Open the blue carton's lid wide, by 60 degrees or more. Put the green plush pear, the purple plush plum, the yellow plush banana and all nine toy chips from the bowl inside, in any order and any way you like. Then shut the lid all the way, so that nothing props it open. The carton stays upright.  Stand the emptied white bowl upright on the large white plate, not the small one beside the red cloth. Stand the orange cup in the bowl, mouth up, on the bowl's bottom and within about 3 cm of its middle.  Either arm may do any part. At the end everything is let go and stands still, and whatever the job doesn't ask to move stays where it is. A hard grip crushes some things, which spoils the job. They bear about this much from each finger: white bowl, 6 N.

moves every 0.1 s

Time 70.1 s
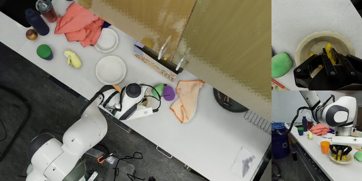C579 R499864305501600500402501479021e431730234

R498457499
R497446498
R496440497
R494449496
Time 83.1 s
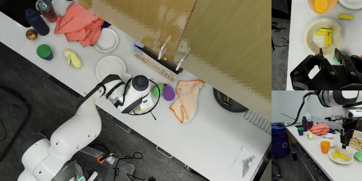C579 R505844310501600502537497593036e424728235

R496555529508502497494
R498555523507501498500
R498545512505500499500
R498536503504500499500
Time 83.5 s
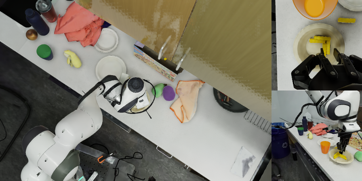C579 R502858315503600506539493592034e426731241

R500522501503500499500
R502512502504500499500
R503506505504499499500
R503504506504499500500
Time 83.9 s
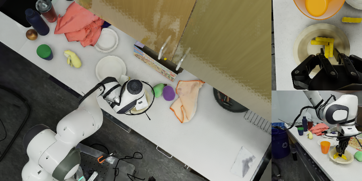C579 R502861314504600506539493592034e426732242

R503504505503499500500
R503504505503500500500
R503504504
R503504503
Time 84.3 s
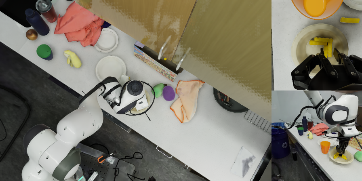C579 R502861315504600509539491592034e427732243

R502504502
R501503501
hold
hold
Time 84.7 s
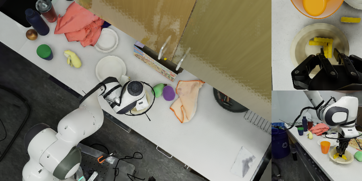C579 R503862315504600509538490592034e427732243

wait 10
R501502501
R502505502
R502507502
R502509502
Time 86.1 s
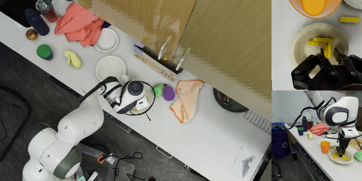C579 R503863316504600509539490592034e427733244

R500510500
R499510499
R500507499
R500505499
